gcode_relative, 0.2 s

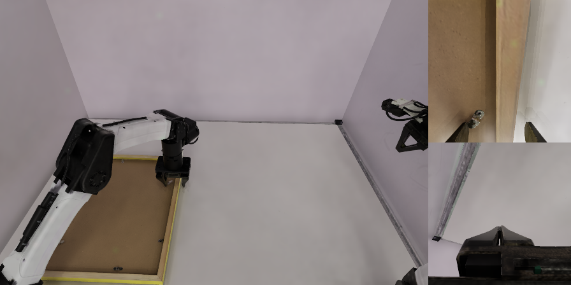R 327 -470 257, 28 17 -95, -50 87 1, 0. L 395 130 22, -2 3 -100, -1 -100 -3, 55. Camera -168 3 688, 76 0 -65, 1 -100 1

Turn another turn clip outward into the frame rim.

T2 G91 G1 X-0.4 Y-1.4 Z-0.2 A0.3 B-0.1 C-0.1 S27.0
